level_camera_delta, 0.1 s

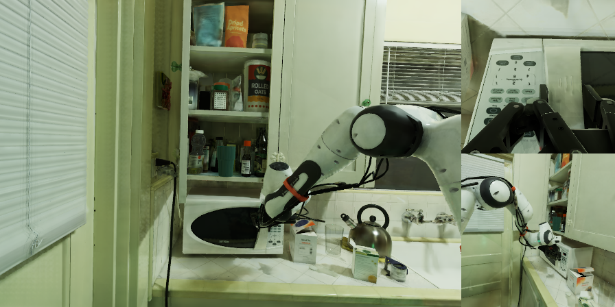R 160 364 967, -5 86 50, -100 0 -9, 43. Camera 511, 0 4 100, 100 -4 0

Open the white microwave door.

R495501459501516499459
